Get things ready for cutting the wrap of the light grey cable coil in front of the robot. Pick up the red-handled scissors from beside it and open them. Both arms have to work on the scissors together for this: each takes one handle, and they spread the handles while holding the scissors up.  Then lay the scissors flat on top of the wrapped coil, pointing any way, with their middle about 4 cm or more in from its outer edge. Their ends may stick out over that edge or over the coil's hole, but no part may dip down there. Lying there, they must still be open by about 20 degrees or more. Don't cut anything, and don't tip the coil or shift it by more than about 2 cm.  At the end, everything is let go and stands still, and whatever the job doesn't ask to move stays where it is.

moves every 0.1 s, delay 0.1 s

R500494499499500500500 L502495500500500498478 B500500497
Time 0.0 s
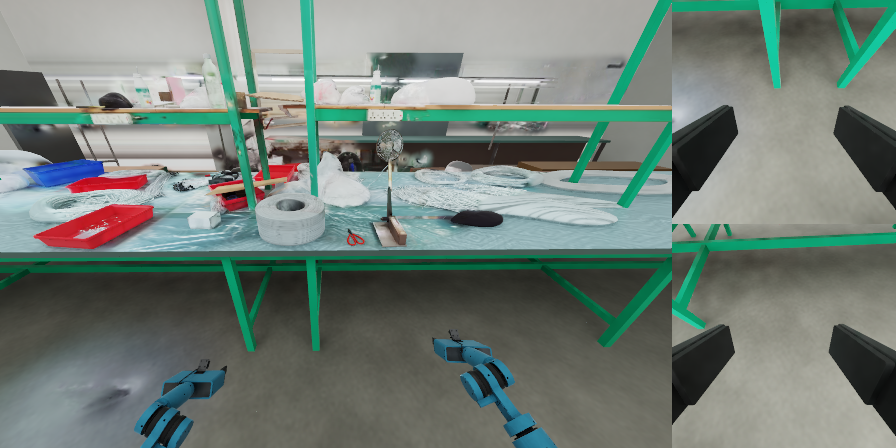C529 R601700386500567574600501498072e609660256 L390714367496568573600502504072e389663235 E500528

R504490498497500500500 L508488501500501496478
R504487499e523494508 L508485501500501495489
R504487498498500500500e529493508 L508485502500501495500
R506488497497500499500 L508485502500501495500
R505487499497500499500 L509485502500501495500
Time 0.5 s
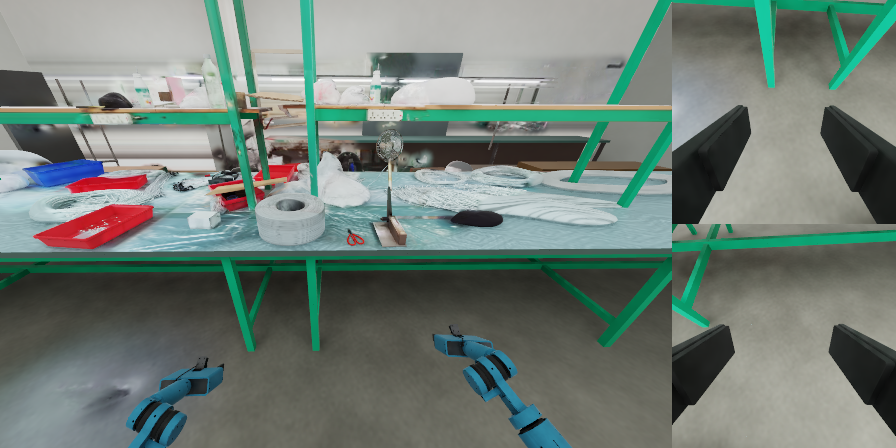C529 R600694385500570572600502499072e614658259 L392709366502569572600494503052e386663236 E500528

R504488499e522492511 L508485502500501496500
R504487499498501500500e526490511 L508485501500501496500
R507493498 L506490501501501497500
R504492499498500499500 L506490502501501496500
R504490498497500500500 L508488501500501495500
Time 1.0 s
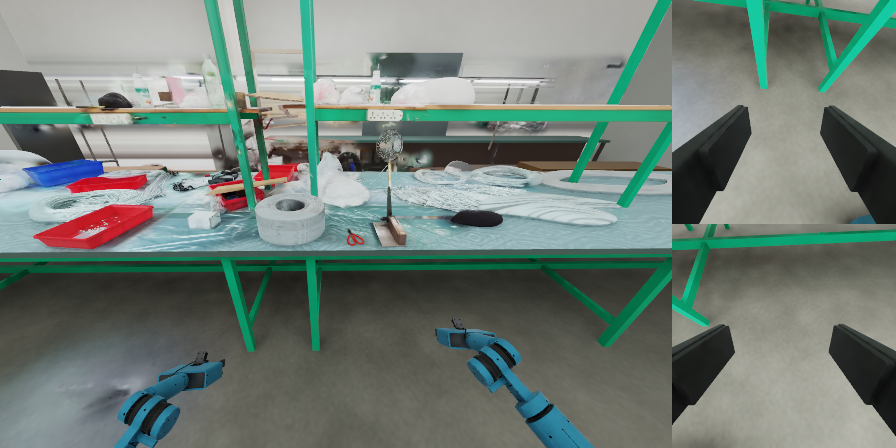C529 R600687385501572569600501498072e621655265 L395703366507569572599487502052e383662237 E500528

R504486499497500500500e517491512 L508486501500501495500
R504487498e519490512 L507486501500501496500
R506486499498500499500 L507485501500501496500
R504487498497500500500 L508485502500501495500
R503487499497500500500 L508485502500501495500
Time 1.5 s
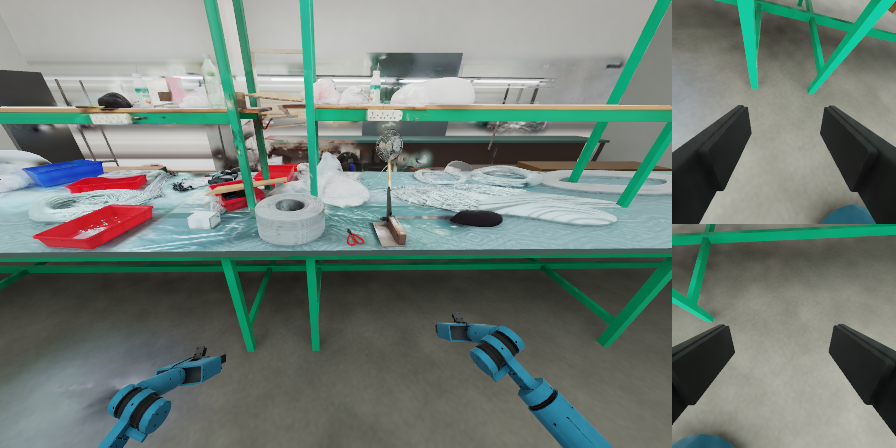C529 R599680384499576565600502499072e625652270 L397697366514569571598479501052e379661238 E500528

R504487499 L508485501500500495500
R504492499e511493508 L506490501500500497500
R504492498498500500500e512492509 L506490502500501497500e493498504
R505489498496500499500 L507487501500501495500
R504486499 L507486501500501495500
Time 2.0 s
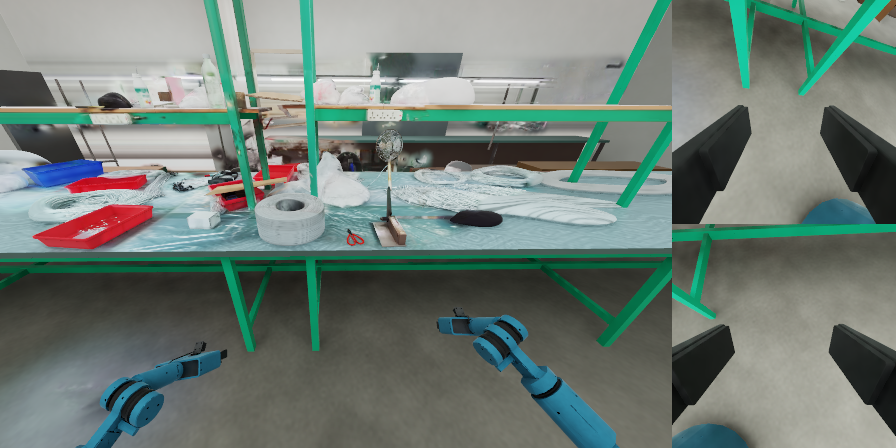C529 R599674383500579562600501499072e628648276 L401690366521568570596471500052e376660241 E500528

R503486499498500500500 L508486501500501495500
R503488498497500500500 L507485502501501495500
R503487499497500500500 L507485501500500495500
R503486499e507490513 L507486501500500496500
R503486499498501500500e508490512 L508485502500501496500
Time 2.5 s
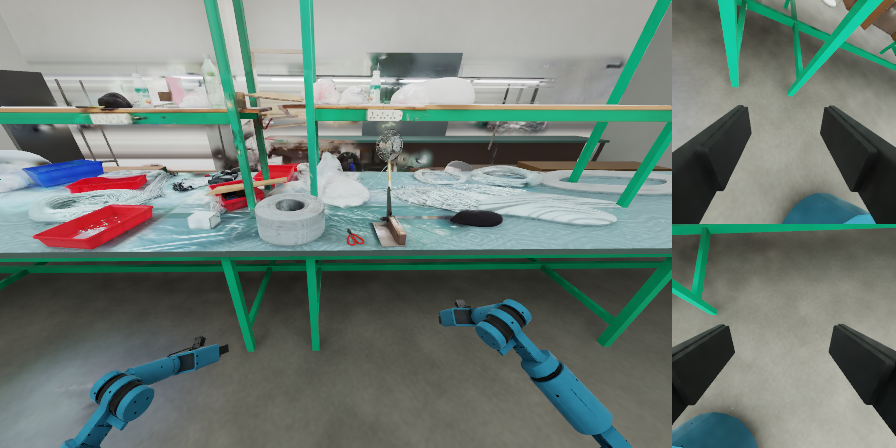C529 R598666383499581559600502500072e628645282 L403683366527566570593463500052e373659243 E500528

R505492499 L506490501500501497500
R504491500498500500500 L505490501501501496500
R504490498497500500500 L507488501500500495500
R503487499497500500500 L507486501500500495500
R503486498 L507484501500501495500e493486501
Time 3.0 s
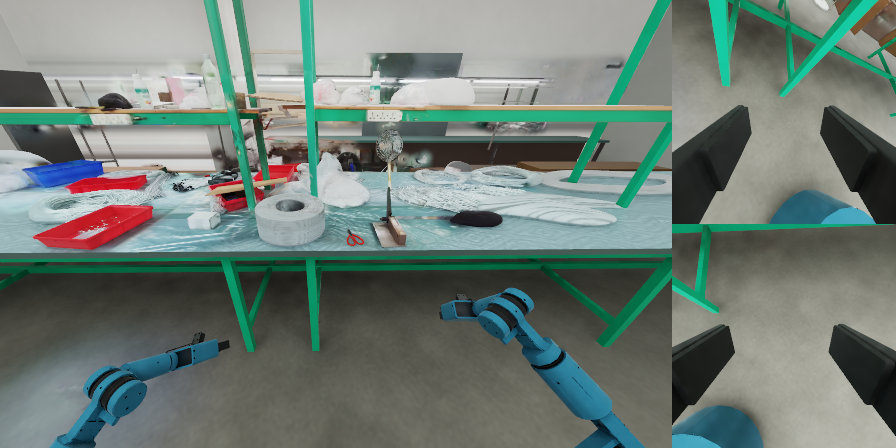C529 R598662382499583556600501500072e629642287 L405679366532565569590457499052e372658244 E500528

R503485498497500500500 L507485500500501496500e493486502
R503486498497500500500 L507484500500501496500
R503485499498500500500 L507484501499501495500
R503486498497500500500 L507485501499501495500
R504491498 L505489501500500497500
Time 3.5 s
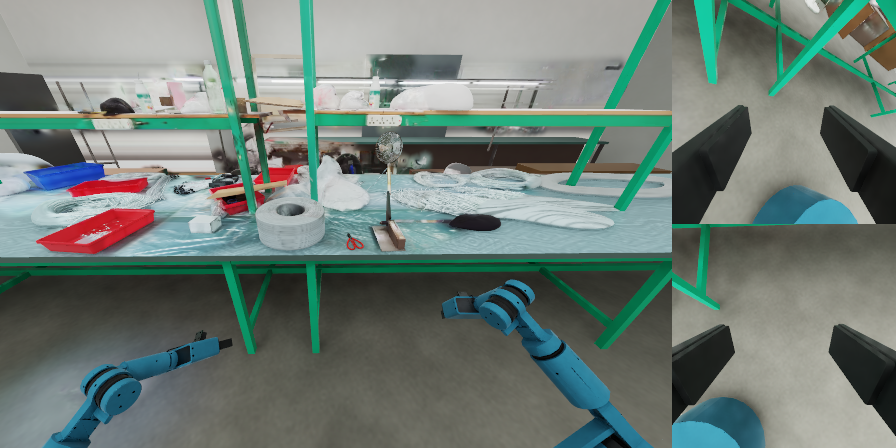C529 R598660381500585552600501500072e629640290 L409677366539563568586449498052e369657244 E500528

R503491499498501500500 L505490501501500497500
R503488498497501499500 L507486500500501495500
R503486499497500500500e505482506 L507485500500501495500
R503486498e506484507 L507485501500500496500
R504485498498500500500 L508485501499500495500
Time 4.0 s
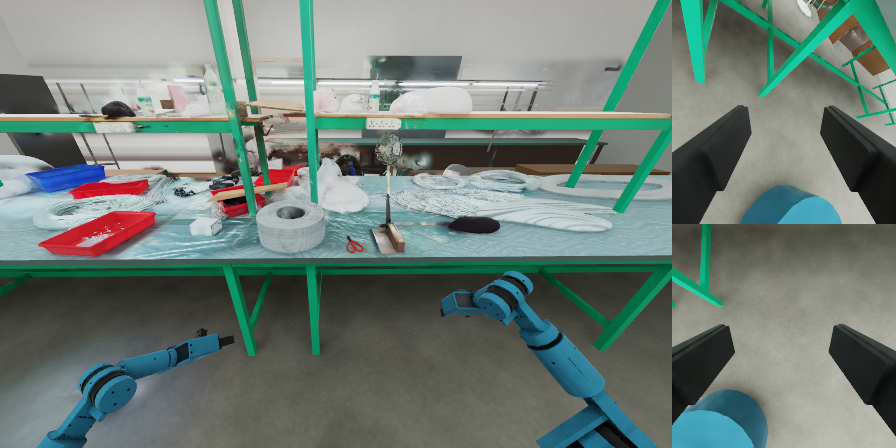C529 R597657381499588548600501500072e628637295 L411675366544559568582442498052e368657245 E500528

R503486498497500500500 L508485500500501495500e493489502
R503485498497500500500 L507484501500501495500e493488501
R503486499497500500500 L507485500500501495500
R503491499 L505489501
R503491498498501500500 L505490500500500497500
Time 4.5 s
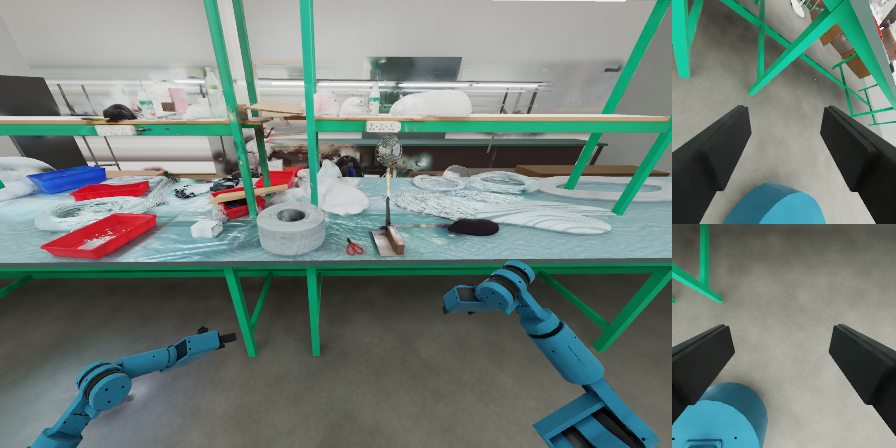C529 R598653380500589545600500500072e628633298 L414671366549556567577436498052e366656246 E500528

R503488498497501500500 L507487500499501496500
R502485499 L507485500499501495500
R502485499498500500500 L507484501500500495500
R503487498497500500500 L507485501500500495500
R503486498497500500500 L507485500500501495500
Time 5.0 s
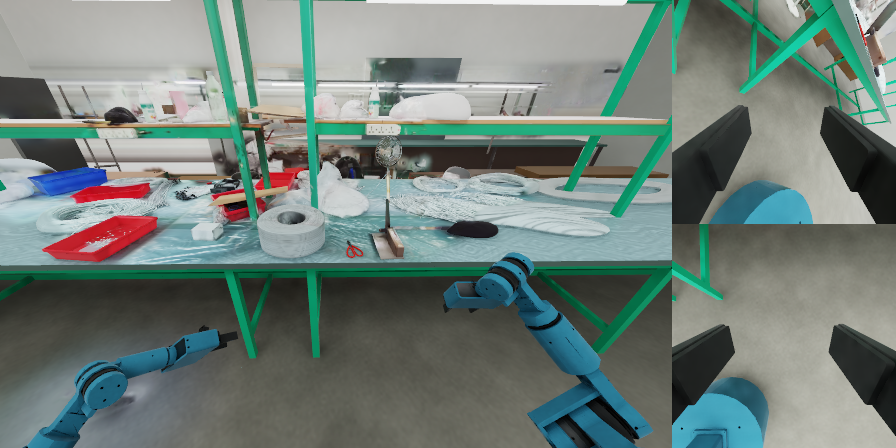C529 R598650380500591541600500500072e627631301 L416669365554553565572430498052e365656246 E500528

R503486498497500500500 L507485500500501496500
R503486498497500500500 L507484501500501495500
R503490499 L505489501500500497500
R502491499498500500500 L505490501500500497500
R503488498 L507487500500501495500
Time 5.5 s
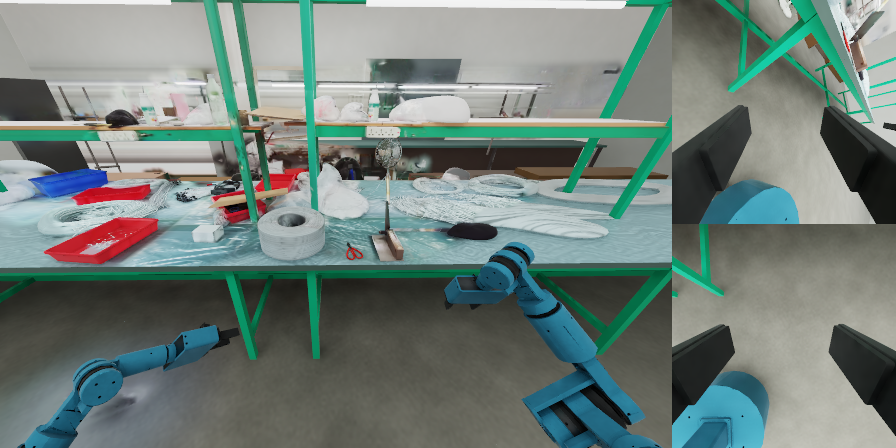C529 R598647379500593538600500500072e626627305 L418666366558549565566425498052e365655246 E500528

R502486499497500500500 L507485500500501495500
R502486498497500500500 L507485500499500496500
R502485498497501501500 L507485500499500495500
R503486498497501501500 L507485501500501495500e511501504
R503486499497500500500 L507485501500501495500e512500504
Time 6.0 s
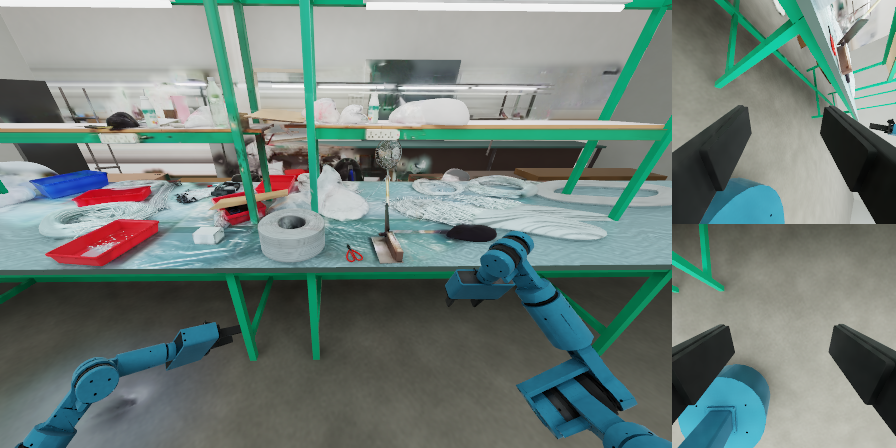C529 R597642378500594533600500500072e624623309 L421661365563545563559419498052e367656247 E500528

R502486498 L507484501500500495500
R502491499 L505489501e512500502
R503491498498500500500 L506489500500500497500
R503488498497500500500 L507486501500500495500
R502486499497500500500 L507484501500500494500e514501507
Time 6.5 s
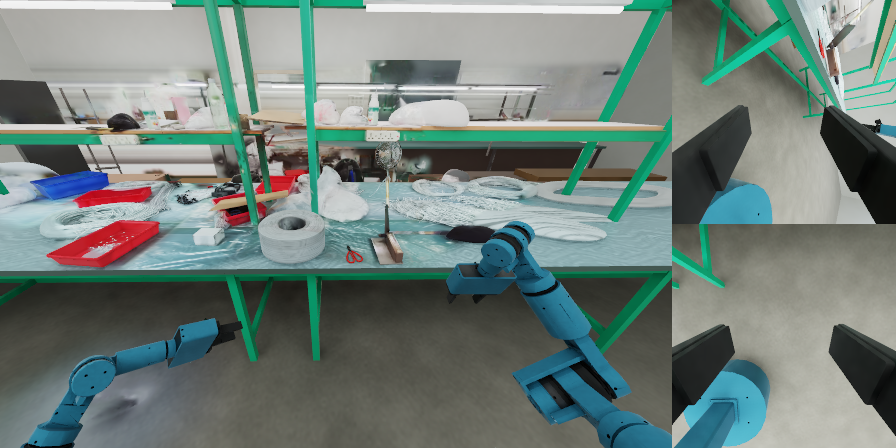C529 R597638378501595530600499501072e623620312 L424658365567541563553415498052e374658249 E500528

R502486498497500501500e492490510 L507484500500501495500e532506512
R502486498497500501500e492492510 L507484501500501495500
R501486498497501500500 L508482503500500494500
R502486499497501500500 L506485501500500495500e572502528
R502486499 L507484501500500495500e575499531
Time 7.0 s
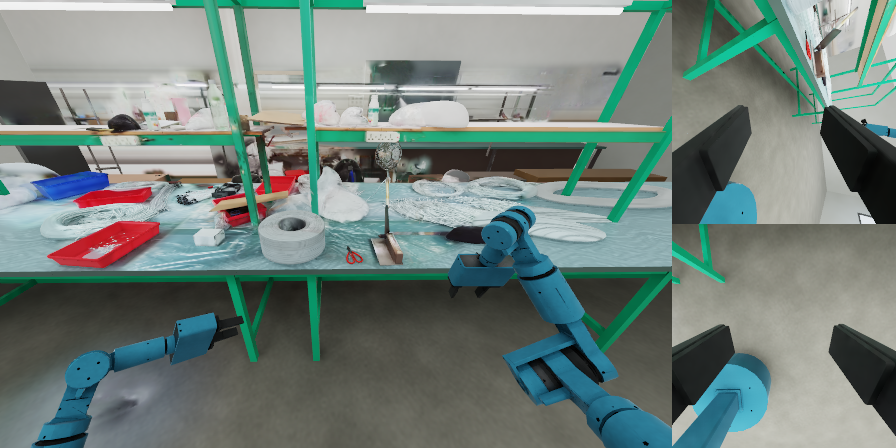C529 R597631377501597525600499500072e619615317 L426652364571535561546411498052e388660254 E500528

R502491499 L508484504500499495500
R502491498498500500500 L505488503500500496500
R503488498497500500500 L506486501500501495500
R502486499497500501500 L507485501500501495500e531493520
R502486498497500501500 L507485501500500495500e539491524
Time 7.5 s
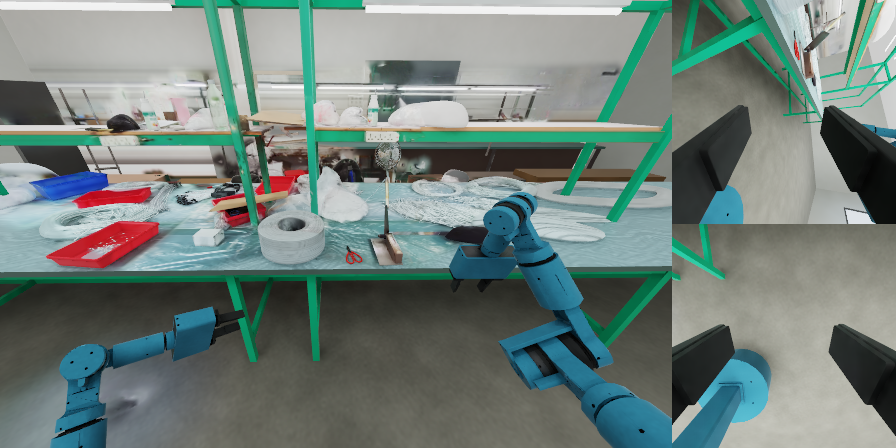C529 R597624376501598521600499500072e618609321 L429645364574530560538408498052e408658263 E500528

R502486498497500500500 L508481503500500494500
R502486499 L507484502500501495500
R502486499497500501500 L507484501500500495500e524491518
R502486498497500501500 L507485500500500495500e530488521
R502491499 L505487503500500497500
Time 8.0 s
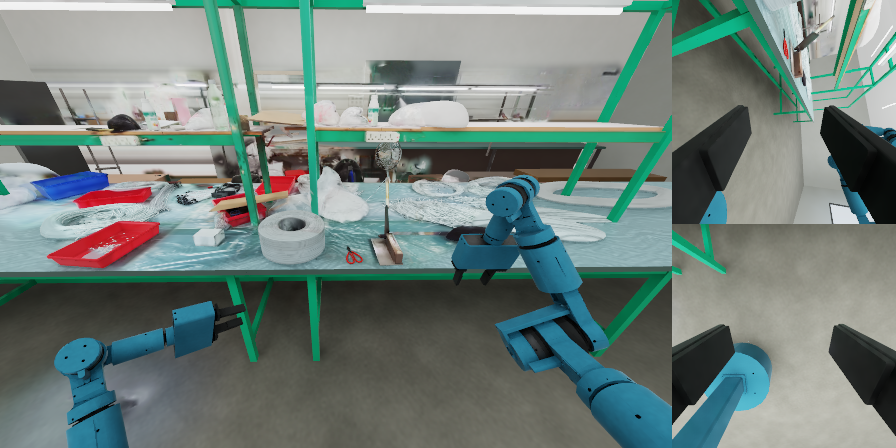C529 R596617376500599517600499501072e615602324 L433638364577523560529404499052e418654269 E500528

R500492499498500501500e482495503 L504488502500500497500
R501489498497500500500e490487501 L506486501500501495500e492491489
R500486498497500501500 L507484501500501495500e488489486
R502485498497500500500 L507486499499501496500
R502485498497500500500 L507485499499501496500
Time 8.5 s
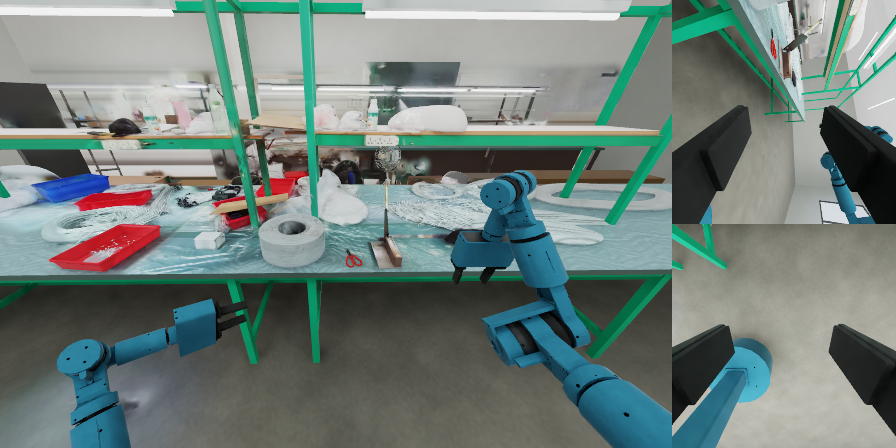C529 R595617375500599514600500501072e609603325 L434637365578518559523403498052e419655268 E500528

R502486498497500501500 L507484500499501495500e492486488
R502486498497500501500 L507484501500500495500e488487486
R502486497497500500500 L506487499499501496500
R502490498e499488500 L505490500499501497500
R502490499498500501500e502487500 L505489501500500497500
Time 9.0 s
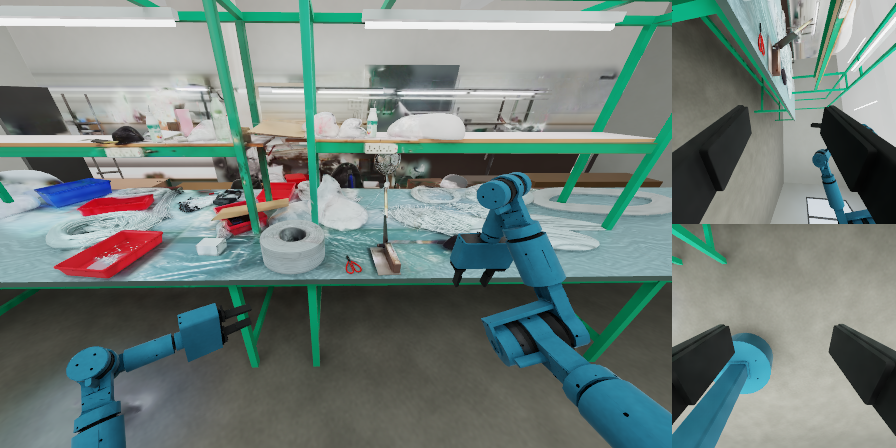C529 R596619375500600510600499501072e609602325 L437640364580512558515401499052e417657263 E500528

R502488498497500501500 L506486500500500496500e489488488
R503486497497501500500 L507484500499501495500e484487486
R502486498497500500500 L507487499499502495500
R502486498497500500500 L507485500500501495500
R502485498497500501500 L507484500500500495500
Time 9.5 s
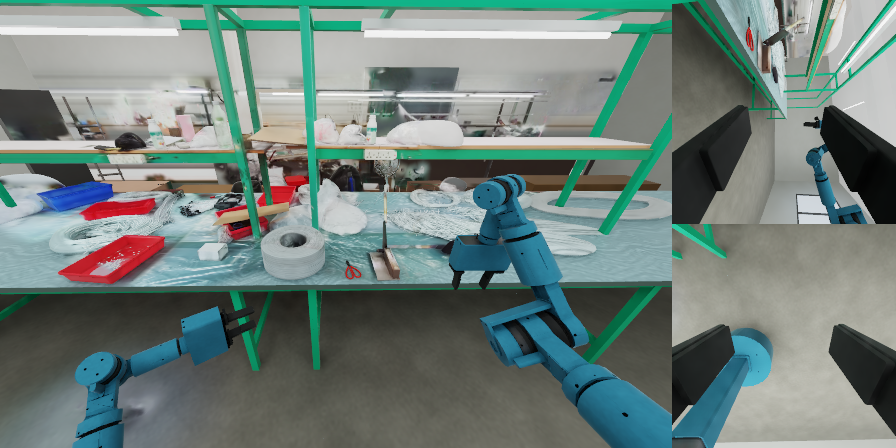C529 R595621374501600505600499501072e608603325 L440642364582505557506400500052e413659258 E500528

R502485498497500501500e508478499 L507484500499501495500e489483489
R502486498497500500500e508478499 L507484500499501496500e484484489
R502491498 L505491499
R503496499 L504495501
R502500499 L502499501
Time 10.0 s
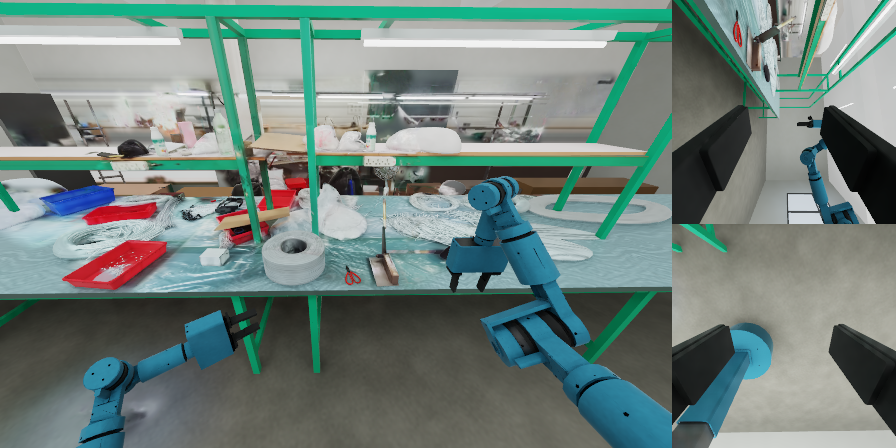C529 R595623373501600502600499502072e608602325 L441644364582501557501400500052e411660255 E500528

L502499501
R503501499 L502499501
R503501499 L502498501
R503501499
hold
hold
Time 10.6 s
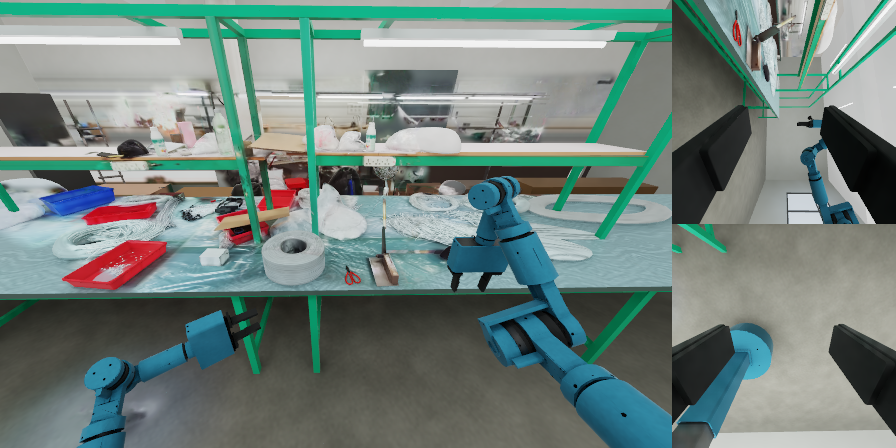C529 R595623373501600502600499502072e607603325 L442644364582501557501400500052e411660255 E499531

hold
E472574
E472574
E488532
hold
hold
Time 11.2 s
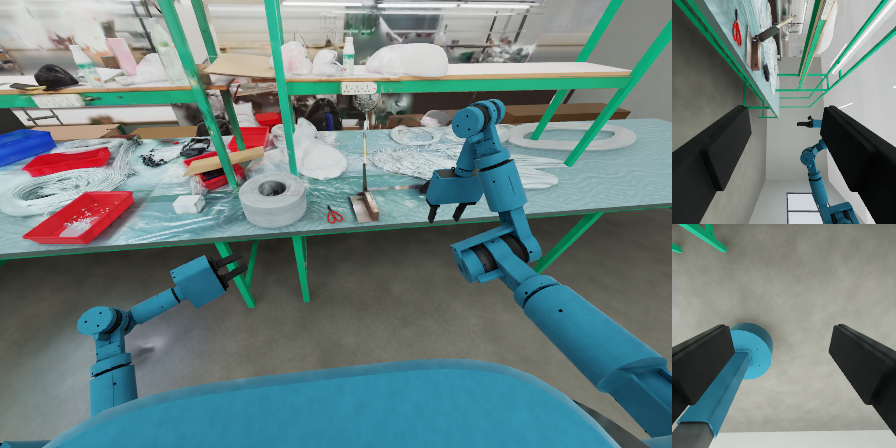C544 R581619379500600502599499511072e598599333 L430640356577501564501400501052e409656244 E495543

B504502501
B509504502
B513506502
B516508502
B517509503
B517509503
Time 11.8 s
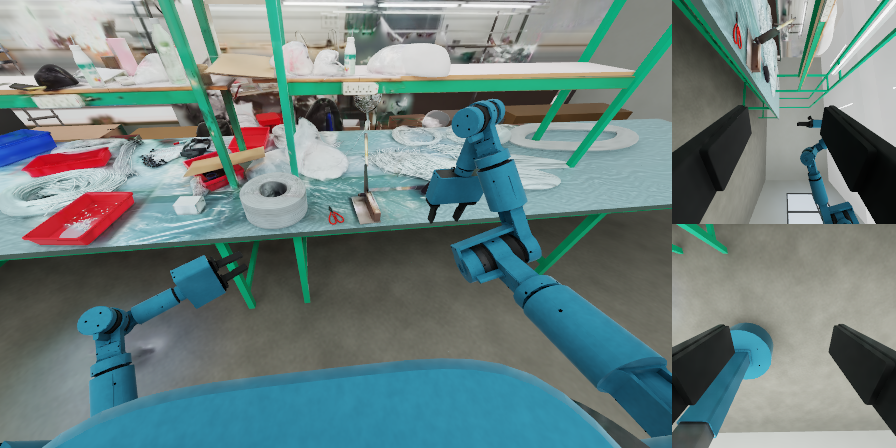C544 R581619379500600502599499511072e598599333 L430640356577501564501400501052e409656244 E495543

B518509503
B518509503
B518509503
B518509503
B517509503
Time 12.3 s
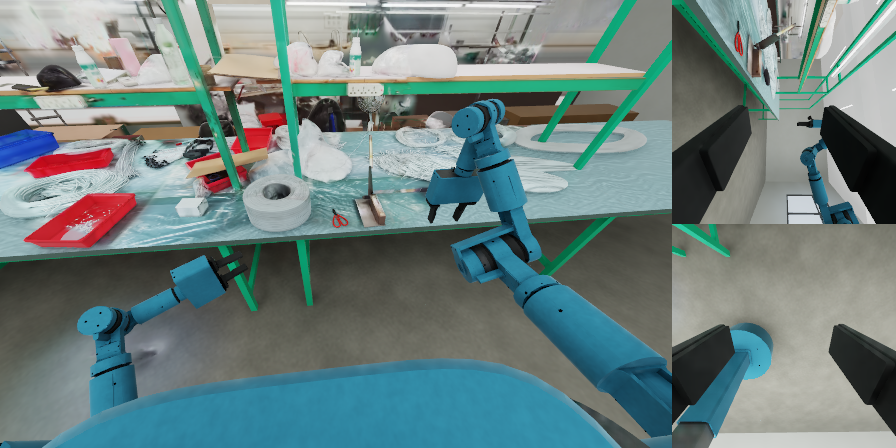C544 R581619379500600502599499511072e598599332 L430640356577501564501400501052e409656244 E495543

B517509503
B517509503
B517509503
B518509504
B518509504
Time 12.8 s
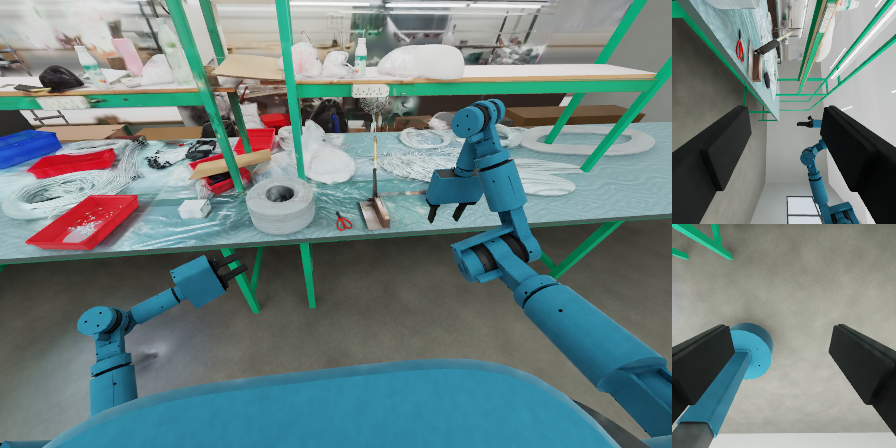C544 R581619379500600502599499511072e598599333 L430640356577501564501400501052e409656244 E495543

B518508503
B518508503
B517508503
B517509503
B517509503
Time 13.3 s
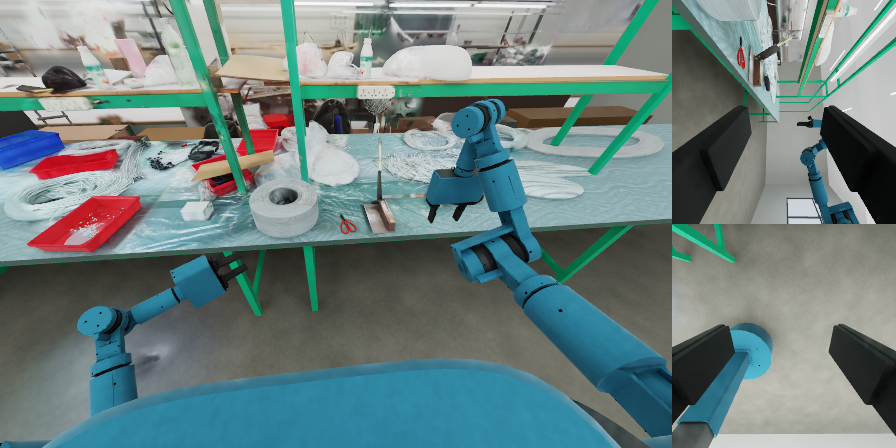C544 R581619379500600502599499511072e598599333 L430640356577501564501400501052e409656244 E495543

B518509504
B518509504
B518509503
B518509503
B517509503
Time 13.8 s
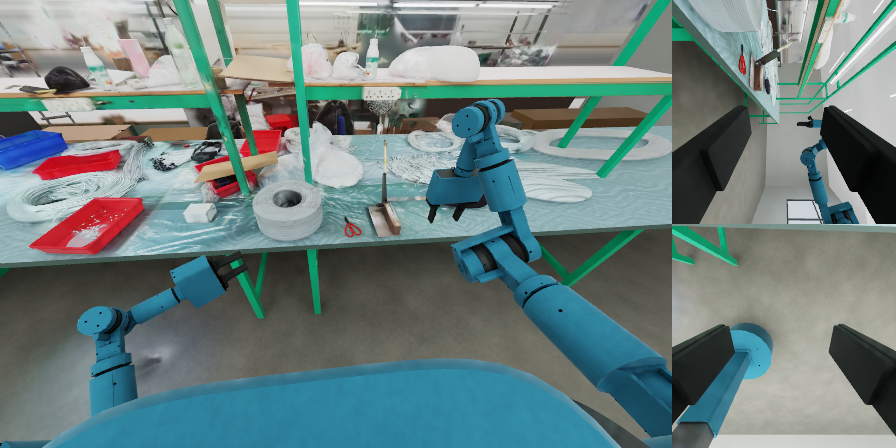C544 R581619379500600502599499511072e598599333 L430640356577501564501400501052e409656244 E494543

B517509503
B517509503
B518508503
B518508503
B518508503
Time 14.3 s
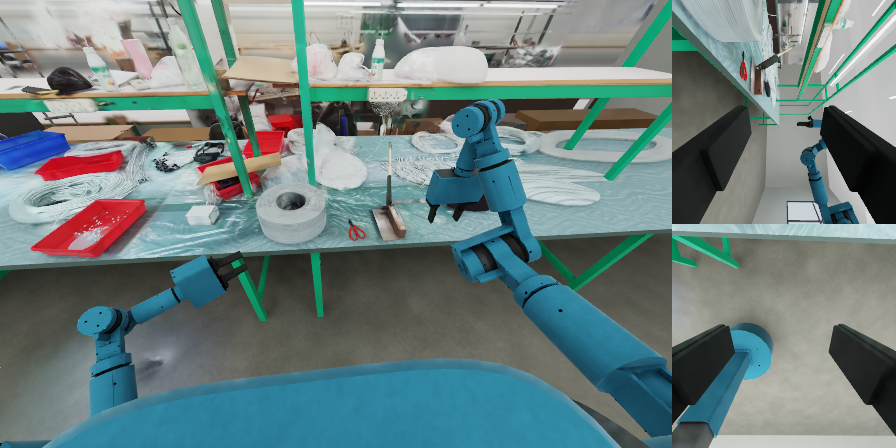C544 R581619379500600502599499511072e598599333 L430640356577501564501400501052e409656244 E494543

B518509504
B517509504
B517509503
B517509503
B518509503
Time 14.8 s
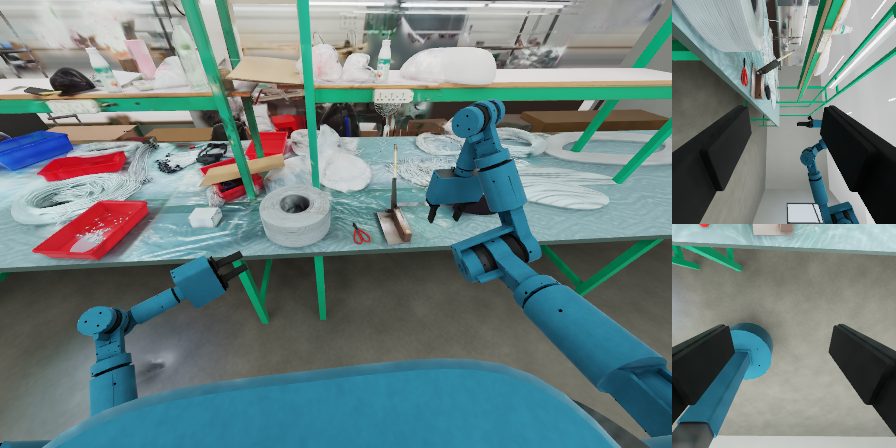C544 R581619379500600502599499511072e598599333 L430640356577501564501400501052e409656244 E494543

B518509503
B518509503
B518509503
B517509503
B517509504
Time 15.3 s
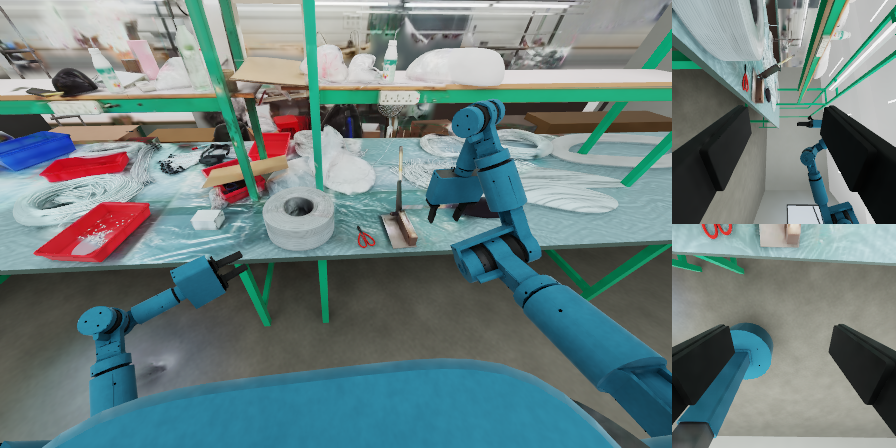C544 R581619379500600502599499511072e598599333 L430640356577501564501400501052e409656244 E494543

B517508504
B518508503
B518508503
B518509503
B518509503
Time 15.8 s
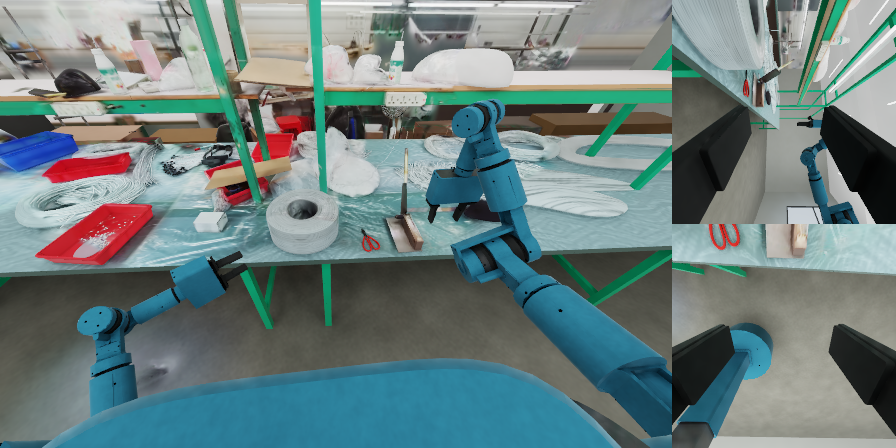C544 R581619379500600502599499511072e598599333 L430640356577501564501400501052e409656244 E494543

B517509503
B517509504
B517509504
B518509503
B518509503
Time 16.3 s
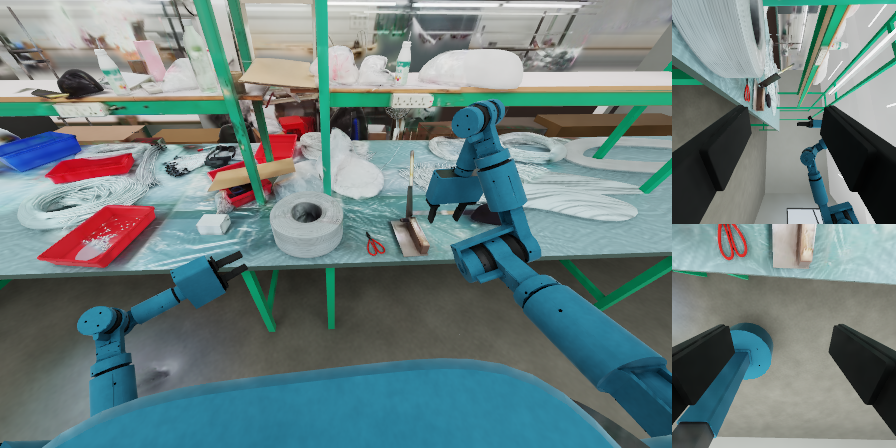C544 R581619379500600502599499511072e598599333 L430640356577501564501400501052e409656244 E494543

B518509503
B518508503
B518508503
B518508503
B517509503
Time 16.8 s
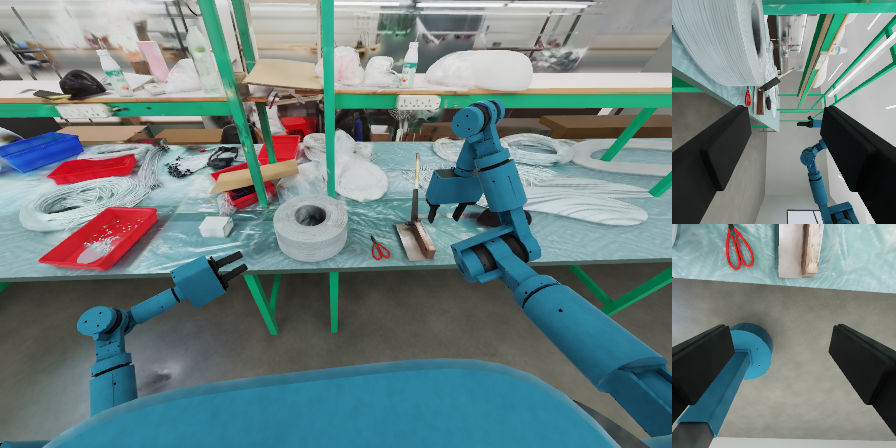C544 R581619379500600502599499511072e598599333 L430640356577501564501400501052e409656244 E494543

B517509503
B517509504
B518509504
B518509503
B518509503
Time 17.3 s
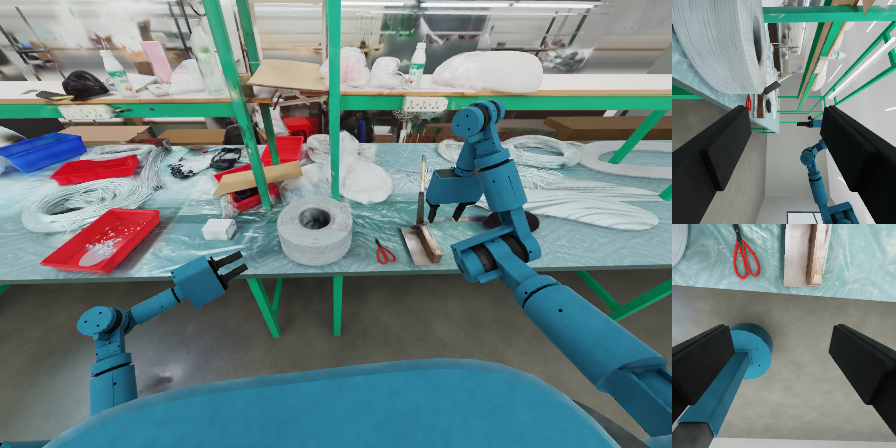C544 R581619379500600502599499511072e598599333 L430640356577501564501400501052e409656244 E494543

B518509503
B517509503
B517508503
B517508504
B518508504
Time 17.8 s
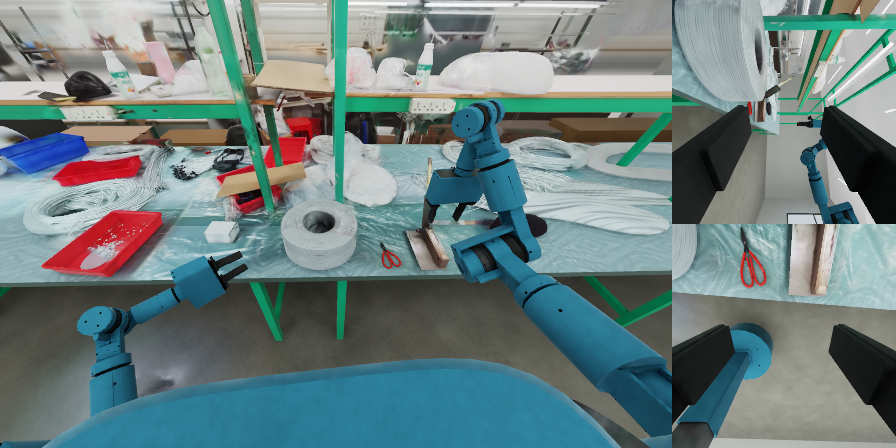C544 R581619379500600502599499511072e598599333 L430640356577501564501400501052e409656244 E494543

B518509503
B518509503
B518509503
B518509503
B518509503
